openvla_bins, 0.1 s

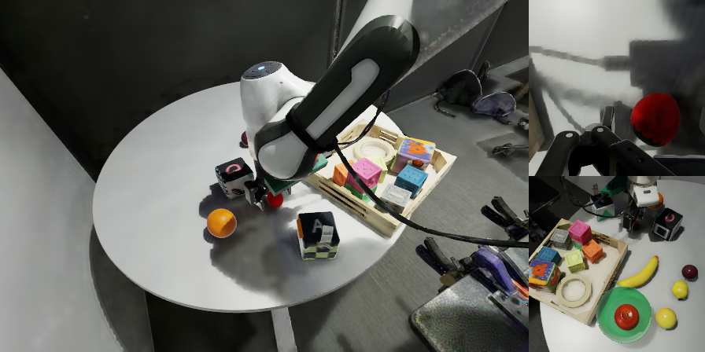R 28 62 672, 10 70 71, -84 45 -32, 80. Camera 547, -9 -69 -72

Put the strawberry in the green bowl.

128 128 128 128 128 128 230
